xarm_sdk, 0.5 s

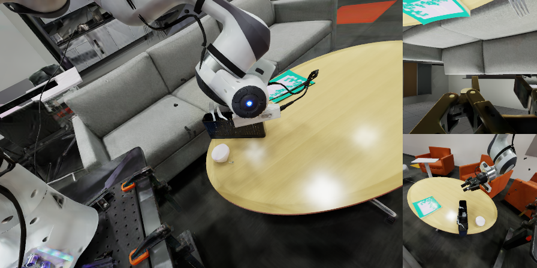R 641 201 260, 45 81 -38, -87 49 0, 48. Camera 321 -388 618, 13 79 -60, 85 -40 -33
arm.set_servo_cartesian([641.1, 200.5, 259.6, 179.4, 67.7, -119.8])
arm.set_gripper_position(466)

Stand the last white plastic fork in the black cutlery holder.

arm.set_servo_cartesian([643.6, 200.2, 258.7, 180.1, 67.9, -119.3])
arm.set_gripper_position(470)
